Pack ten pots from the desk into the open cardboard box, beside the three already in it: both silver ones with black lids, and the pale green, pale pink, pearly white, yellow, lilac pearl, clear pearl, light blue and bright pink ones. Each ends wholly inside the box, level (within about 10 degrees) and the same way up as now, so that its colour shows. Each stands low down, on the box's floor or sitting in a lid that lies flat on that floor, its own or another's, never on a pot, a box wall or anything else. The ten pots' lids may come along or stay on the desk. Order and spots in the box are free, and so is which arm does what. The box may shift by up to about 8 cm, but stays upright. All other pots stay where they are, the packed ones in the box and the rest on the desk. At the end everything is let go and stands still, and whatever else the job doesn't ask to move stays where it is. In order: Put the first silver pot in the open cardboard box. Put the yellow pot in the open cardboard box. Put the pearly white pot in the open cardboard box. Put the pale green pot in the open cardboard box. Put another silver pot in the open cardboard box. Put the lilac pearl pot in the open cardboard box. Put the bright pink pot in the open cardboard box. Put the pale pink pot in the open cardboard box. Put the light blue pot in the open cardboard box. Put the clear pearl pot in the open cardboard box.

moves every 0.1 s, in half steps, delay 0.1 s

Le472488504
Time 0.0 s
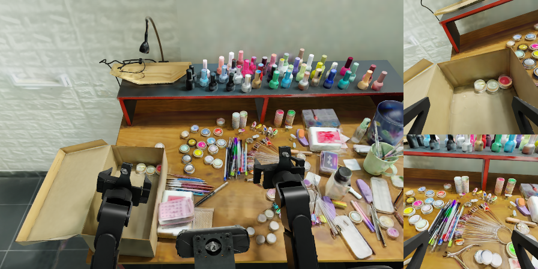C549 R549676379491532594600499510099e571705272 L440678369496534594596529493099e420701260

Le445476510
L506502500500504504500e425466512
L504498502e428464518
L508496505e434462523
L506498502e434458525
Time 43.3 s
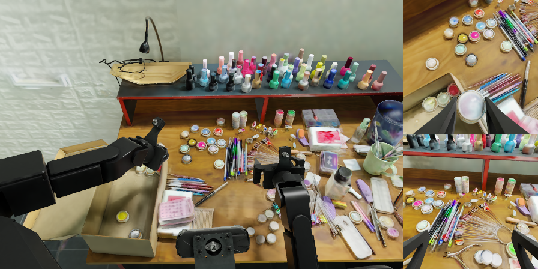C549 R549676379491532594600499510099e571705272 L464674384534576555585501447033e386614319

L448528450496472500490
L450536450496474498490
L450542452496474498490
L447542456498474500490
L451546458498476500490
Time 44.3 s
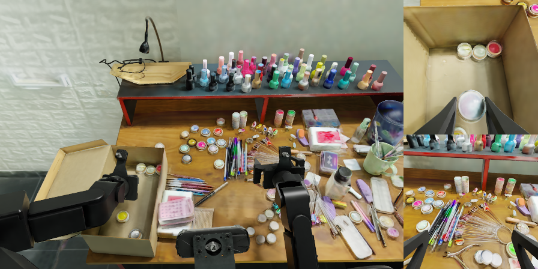C549 R549676379491532594600499510099e571705272 L439690367507576565599500489033e376626305

L468544479496490502490
L475544486
L473546492
L463556489498494504490
L469544489498494504490
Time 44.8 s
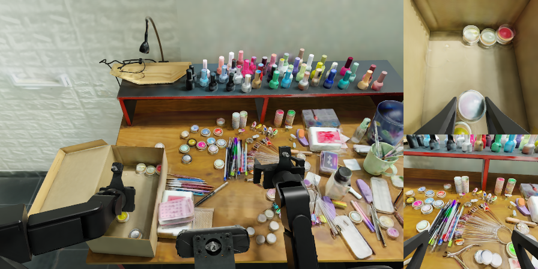C549 R549676379491532594600499510099e571705272 L436699363507576565600498493033e375631301

L474536496498494504490
L480534498
L482538499
L486534499
L488532501
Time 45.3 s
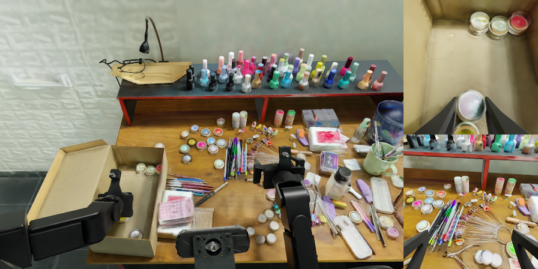C549 R549676379491532594600499510099e571705272 L433705362505576565600498495033e375634300

L490530501
L492532499
L496530500
L496526498
L498518500
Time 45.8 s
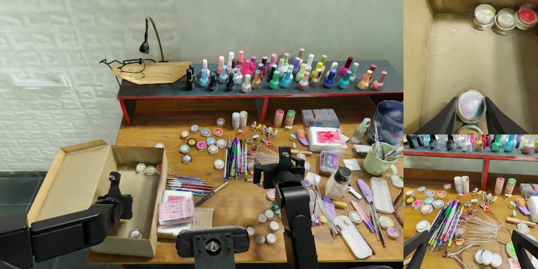C549 R549676379491532594600499510099e571705272 L432708362504576564600499496033e375635300

L498516500
L498516500
L498516500
L498516500
L498512500
L498506500
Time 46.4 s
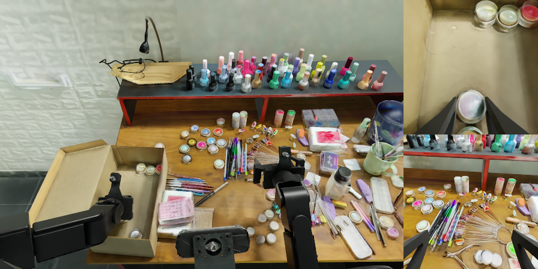C549 R549676379491532594600499510099e571705272 L432710362503577564600499496033e375636300

hold
hold
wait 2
L500500500500500500519
L500500500500500500519
L500500500500500500518
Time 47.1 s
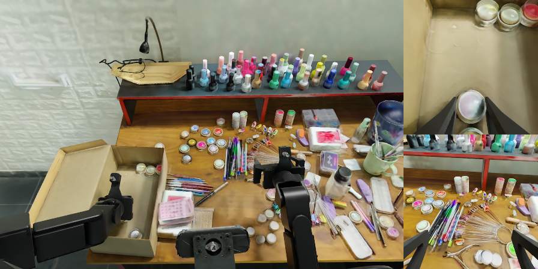C549 R549676379491532594600499510099e571705272 L432710362503577564600499496041e375636300

hold
hold
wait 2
L500480500
L500460500
L510424505
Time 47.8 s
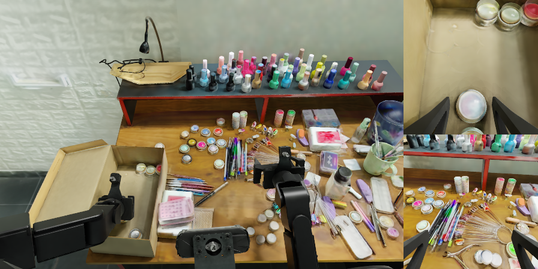C549 R549676379491532594600499510099e571705272 L431710362503577563600499496051e375635300

L521392510502504498500
L543384520498506498500
L556390527496506500500
L574416530496508498500
L586440527494512496500
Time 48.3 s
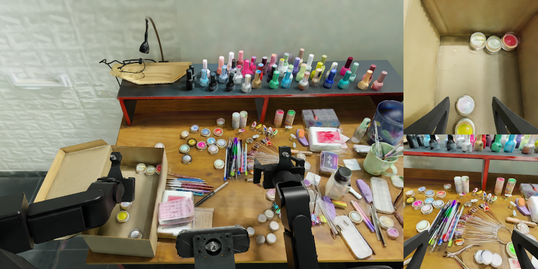C549 R549676379491532594600499510099e571705272 L437689367501580560600501496051e377625306

L572460522492508497500
L560462531494504500500
L559468537494504500500
L557472539494504502500
L557478539492502501500
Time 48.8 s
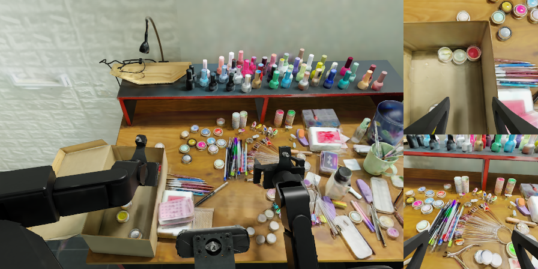C549 R549676379491532594600499510099e571705272 L455682372506584553599500489051e389621321

L557482539492502501500
L557490539492502501500
L555494539490502501500
L555500539490502501500
L555502541492502501500
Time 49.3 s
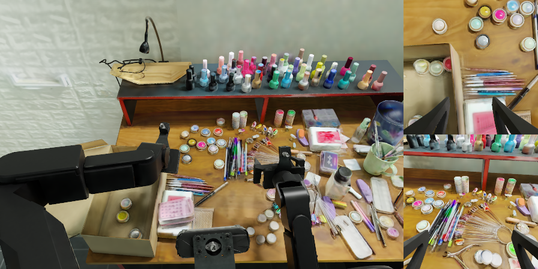C549 R549676379491532594600499510099e571705272 L470681380507589546599499486051e403619332

L553510536492502501500
L551514536490500503500
L551518536490500503500
L551518538492502503500
L547522536490500503500
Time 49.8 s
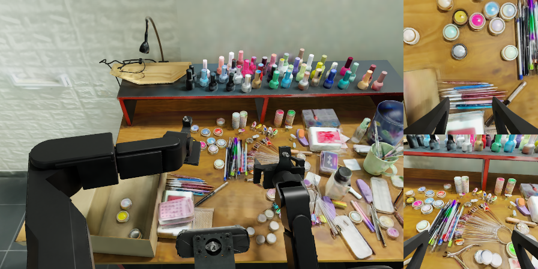C549 R549676379491532594600499510099e571705272 L485685388508592538598499482051e418619341

L545526534490500503500
L547530534492500503500
L546532532492500503500
L544540530490498503500
L540546527490498503500
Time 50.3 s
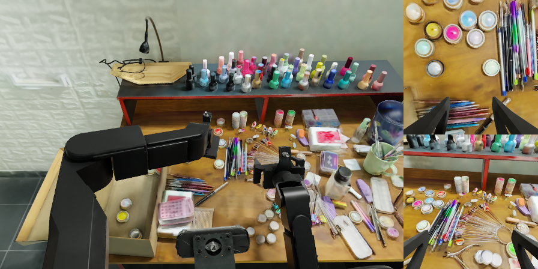C549 R549676379491532594600499510099e571705272 L499690396508594533598499479051e434620346

L521530518494498502500
L513528513494496502500
L515530513494498502500
L517536515494498503500
L518524503
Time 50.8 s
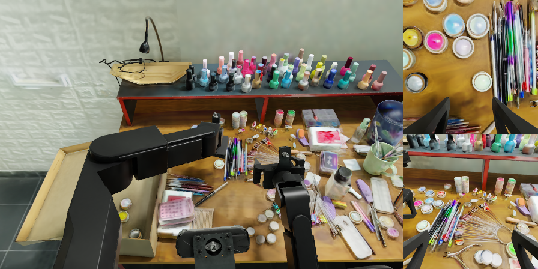C549 R549676379491532594600499510099e571705272 L506698400507596528598499478051e445624347

L506520502
L498520506
L498524504
L504522498
L506516500
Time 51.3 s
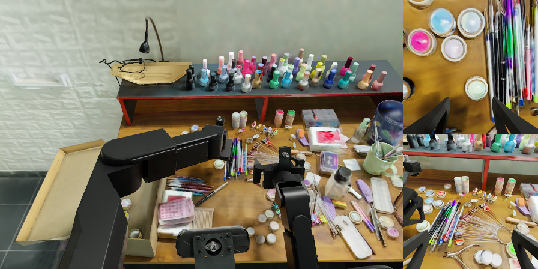C549 R549676379491532594600499510099e571705272 L508703401506596526598499479051e450627347

L502516502498500500500
L502518502
L500516502
L500510500
hold
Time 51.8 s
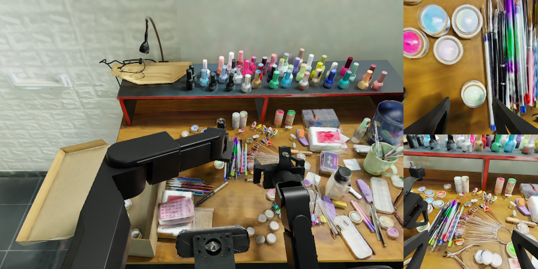C549 R549676379491532594600499510099e571705272 L510706401507596525598499479051e452629347

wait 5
L502500498
L504502496
L504508496
L504514496
L500520496
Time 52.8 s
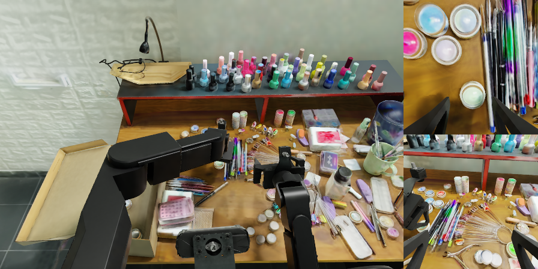C549 R549676379491532594600499510099e571705272 L510707401507596526598499478051e453630347

L498522496
L500518498
L502516498
L502510498498500502472
L500506498498500502472
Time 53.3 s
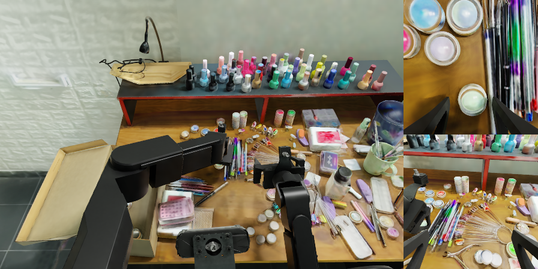C549 R549676379491532594600499510099e571705272 L510711401507597525598499479045e453632346

L500502500500500500483
L500502500500500500493
L498500500500500500493
L498502498500500500493
L498484498500500500471
L500466498
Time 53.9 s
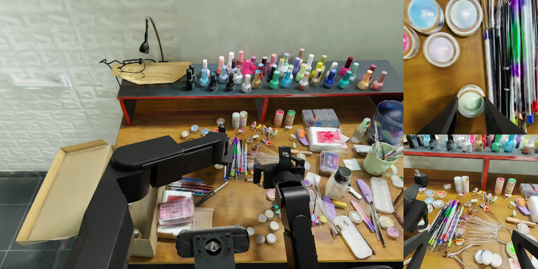C549 R549676379491532594600499510099e571705272 L510711401506597525598499479030e453631346

L493438491
L485416487
L464402479502500498490
L454402468
L454408452500500496490
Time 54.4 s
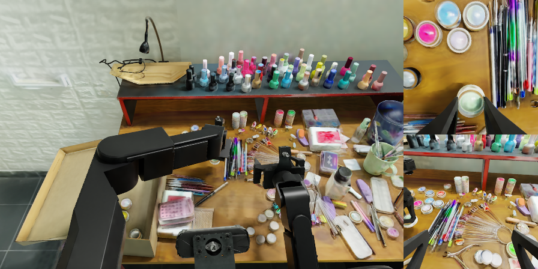C549 R549676379491532594600499510099e571705272 L505698398504597525598501481030e446624347

L452410448
L458422448500502496490
L460434453
L480458470e459484489
L493478483e478496494
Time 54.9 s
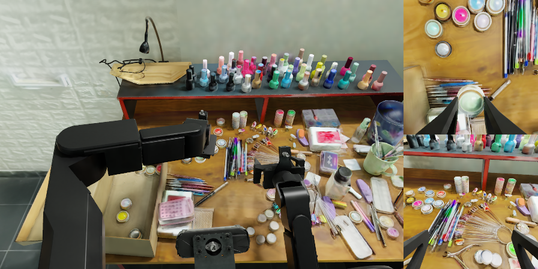C549 R549676379491532594600499510099e571705272 L493683388503597524599501483030e430614345

L502488496
L500490496
L498490498
L498492496
L498494498
L498496498
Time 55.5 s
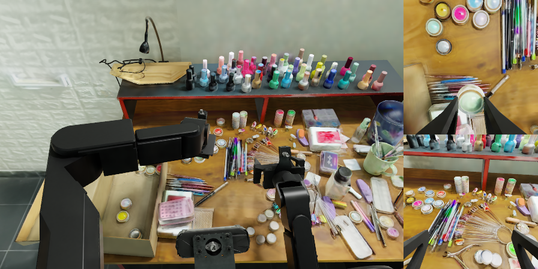C549 R549676379491532594600499510099e571705272 L493681386505597525598500481030e428613344

hold
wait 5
L485488489500498500490
L472478478500496500490
L456468468
L453464462502498500490
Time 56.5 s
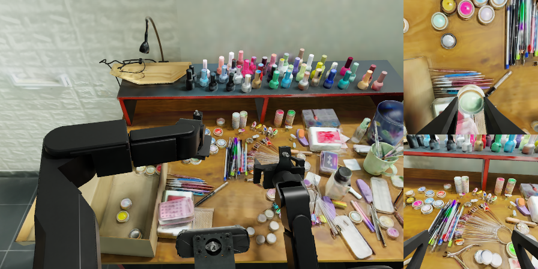C549 R549676379491532594600499510099e571705272 L489679383504597525599500484030e424612343

L452470454502498500490
L454476452
L454484450500500498490
L450486454
L450492452500498500490
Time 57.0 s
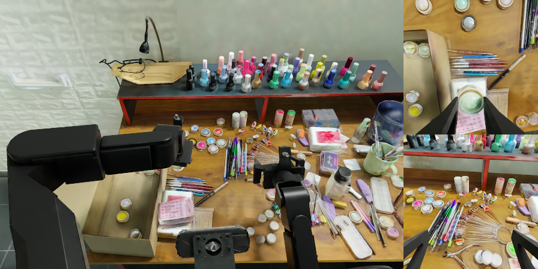C549 R549676379491532594600499510099e571705272 L476673373503597525599500488030e410609337

L448496452
L452502452502500500490
L450506452502498500490
L450514450
L450520450498498500490
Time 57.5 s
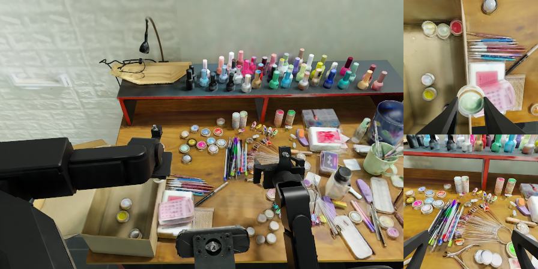C549 R549676379491532594600499510099e571705272 L463672362502597526600500491030e397609328

L450532450
L452536452498498500490
L457546456
L459554459
L467566463498500502490
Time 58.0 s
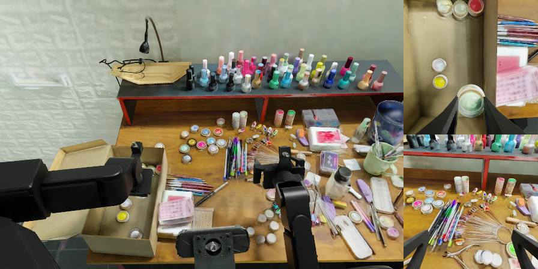C549 R549676379491532594600499510099e571705272 L451679353503596526600499494030e386614318

L469570467
L480576474496498502490
L482578478
L487576487
L484568495
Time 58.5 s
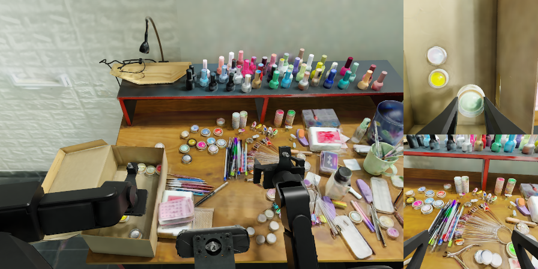C549 R549676379491532594600499510099e571705272 L447694346504596526600498494030e382624313

L484558503
L488538503
L490534503
L492532505
L492536501
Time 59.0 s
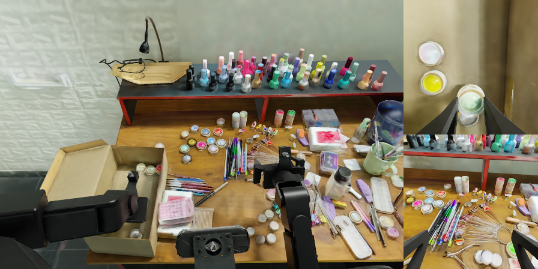C549 R549676379491532594600499510099e571705272 L445702346503597526600498495030e382629312

L494532502
L496530504
L496528504
L496528502
L498528502
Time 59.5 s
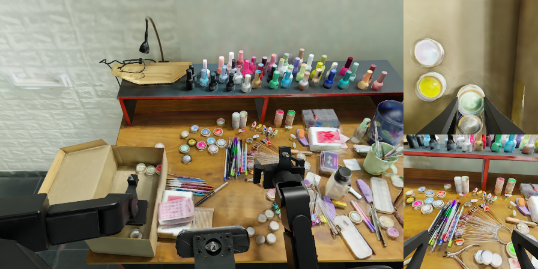C549 R549676379491532594600499510099e571705272 L444707346502597526600499496030e382632311

L498524502
L500518504
L502512504
L502512504
L502512504
L502512504
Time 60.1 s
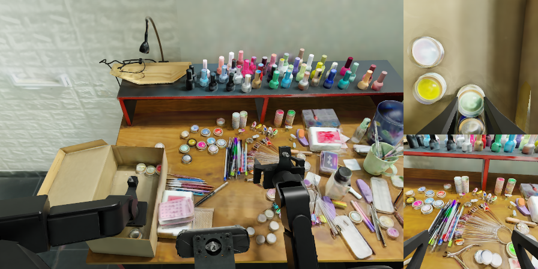C549 R549676379491532594600499510099e571705272 L444709346502597526600499496030e382633311

L504510500
L502506500
hold
hold
hold
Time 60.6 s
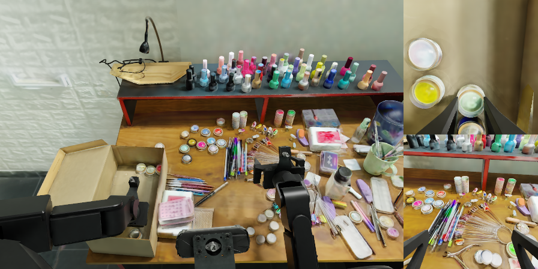C549 R549676379491532594600499510099e571705272 L444710346501597525600500496030e383634312

hold
L500500500500500500523
L500500500500500500523
L500500500500500500521
hold
hold
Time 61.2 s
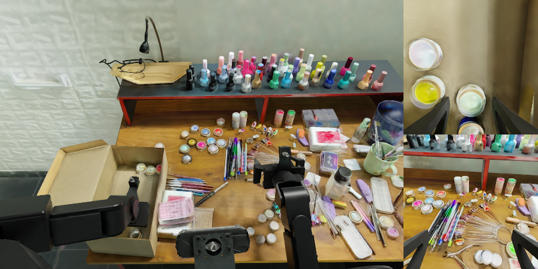C549 R549676379491532594600499510099e571705272 L444710346501597525600500496051e383633312

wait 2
L500480500
L500458500
L505424506
L515396515
L526386530502504496500
L533386541498502496500
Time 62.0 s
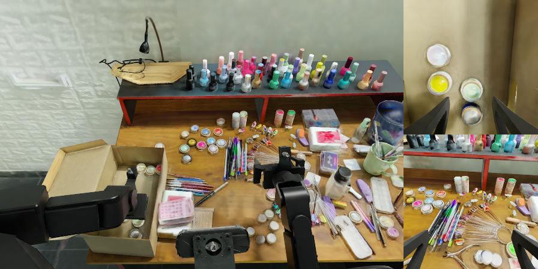C549 R549676379491532594600499510099e571705272 L444698348500597523600501497051e383626314

L545396564500502496500
L550410574500504498500
L538438573
L531450569500496500500
L529468561
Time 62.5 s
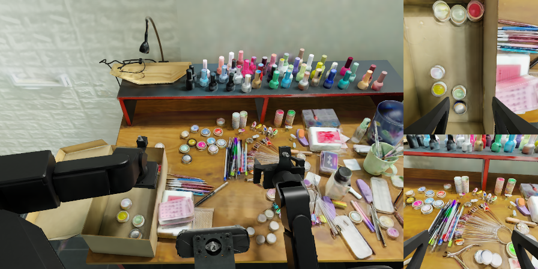C549 R549676379491532594600499510099e571705272 L454680360501598520600500494051e391612323

L533470567498498500500
L535478567
L535484569498496500500
L533494565494496500500
L533498567
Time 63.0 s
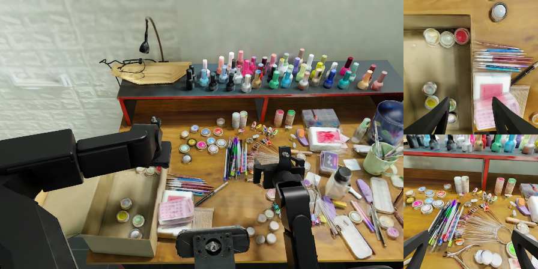C549 R549676379491532594600499510099e571705272 L463676375502599516600499494051e402609332

L529502567496496500500
L529506565496496500500
L529510565496496500500
L529512563494496502500
L527518560496496502500
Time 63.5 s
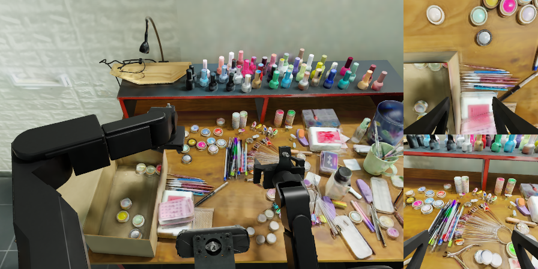C549 R549676379491532594600499510099e571705272 L472678390502599513600499493051e415609339

L527524560496494500500
L522538550494494500500
L518548548496494502500
L513558535
L508562529498496502500
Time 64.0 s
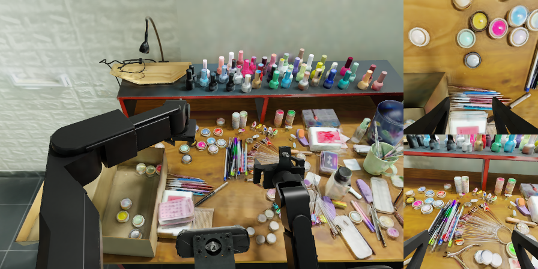C549 R549676379491532594600499510099e571705272 L479686402502600510600499494051e429614345

L502562520
L499552516
L499542510
L500522506
L498518502
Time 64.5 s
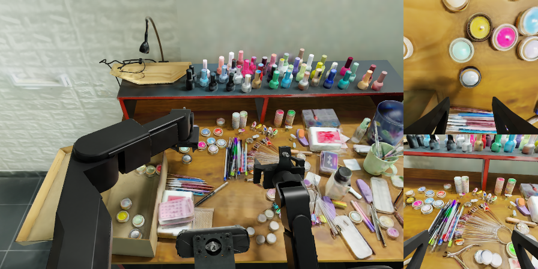C549 R549676379491532594600499510099e571705272 L480699406501600508600499496051e437622346

L500516502
L500522502
L502520500
L502516500
L500514502
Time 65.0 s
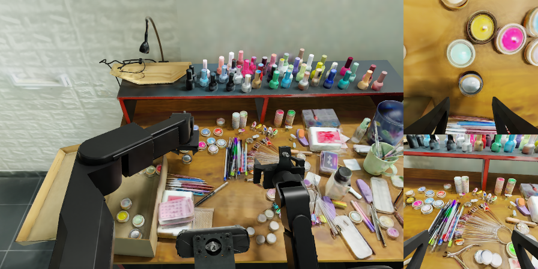C549 R549676379491532594600499510099e571705272 L480704406501600508600499496051e438625346

L500514502
L500514500
L502508500
hold
hold
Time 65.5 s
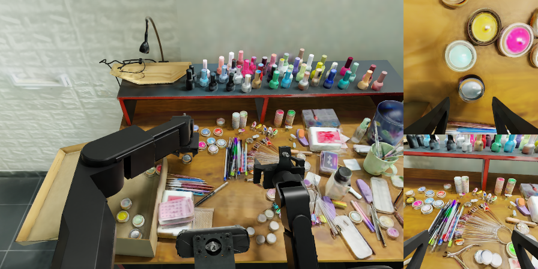C549 R549676379491532594600499510099e571705272 L480707406501600508600499496051e439627346

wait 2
L500506502
L500512504
L500518502
L498520500
L498520500
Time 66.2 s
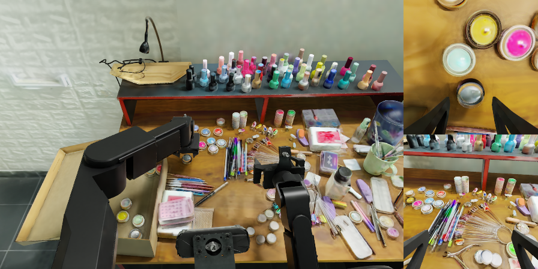C549 R549676379491532594600499510099e571705272 L481709407501600509600499496051e440628346

L498518500
L498512498498500500473
L500504498498500500473
L500500500500500500484
L500500500500500500493
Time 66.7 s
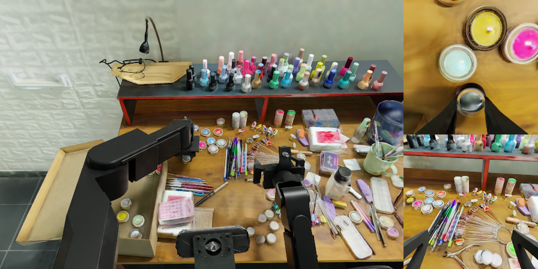C549 R549676379491532594600499510099e571705272 L480711407501600508600499496032e441630346

L500500500500500500493
L500498500500500500493
L500484500500500500469
L502468500
L500442498
L502416500
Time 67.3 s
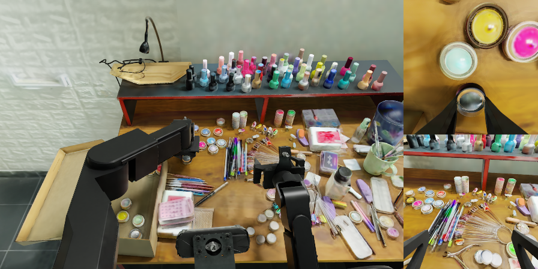C549 R549676379491532594600499510099e571705272 L481710406501600507600500496032e440628346

L490398499
L481394492
L478402474
L477404464
L476420456
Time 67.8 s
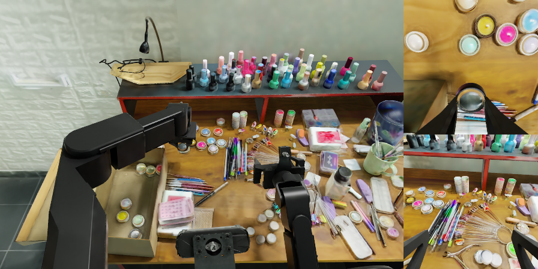C549 R549676379491532594600499510099e571705272 L477690404499600508600502496032e432616345

L476434454
L487462467
L497480484
L504488494
L504488496
